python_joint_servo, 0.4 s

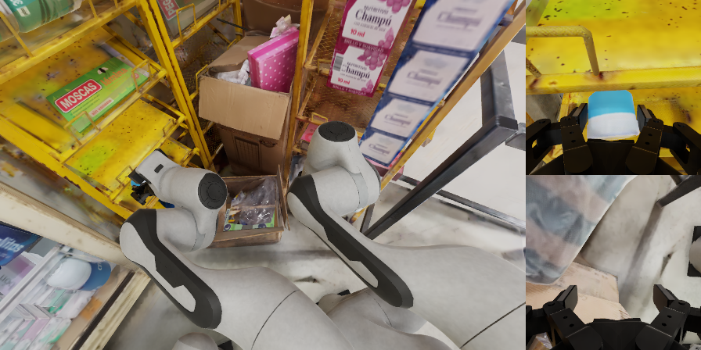R joints 1 -42 1 -154 0 112 45, 325 -222 314, -1 -1 -100, -100 -2 1, 85. L joints 55 -54 -63 -150 -6 161 -95, 521 226 405, 63 58 -52, 67 -74 -1, 55. Camera 93 16 952, 50 -18 -84, -34 -94 0
right.servo_j([0.019, -0.727, 0.011, -2.685, 0.002, 1.952, 0.782])
right.gripper.move(0.085)
left.servo_j([0.967, -0.951, -1.100, -2.613, -0.108, 2.806, -1.653])
left.gripper.move(0.055)

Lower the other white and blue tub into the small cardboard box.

left.servo_j([0.969, -0.950, -1.103, -2.609, -0.111, 2.808, -1.649])
left.gripper.move(0.015)
